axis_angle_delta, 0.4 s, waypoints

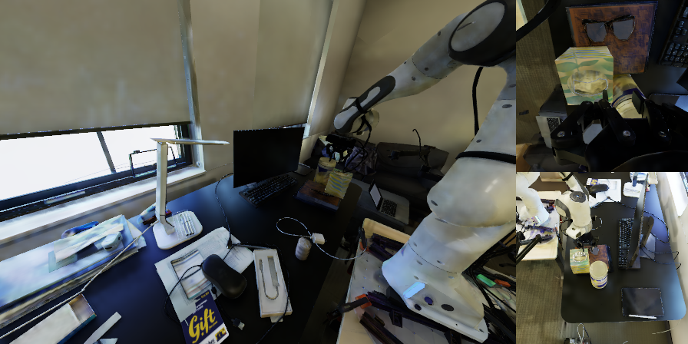R 374 -425 252, 3 -17 -98, 100 -1 4, 45. Camera 237 543 576, 51 -73 -45, -79 -61 8

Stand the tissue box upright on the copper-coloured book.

position: -0.8 0.1 0.1; rotation: -0.06 0.96 -0.29 1.8; gripper: 4.4
